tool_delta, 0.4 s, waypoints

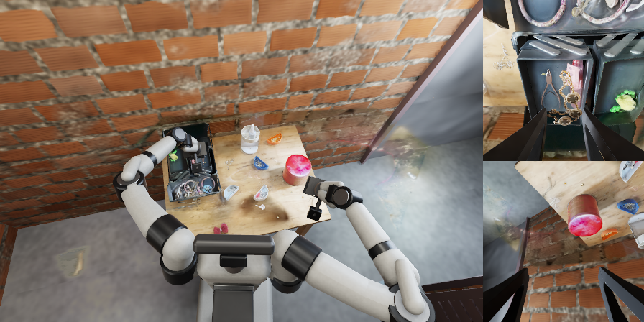R 310 880 414, 18 87 47, -93 0 37, 69. L -201 1031 650, -6 98 21, -98 -1 -20, 35. Camera 1267, 1 85 52, 100 -1 0

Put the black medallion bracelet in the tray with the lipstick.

R500500500500500500501 L466483568501501499494
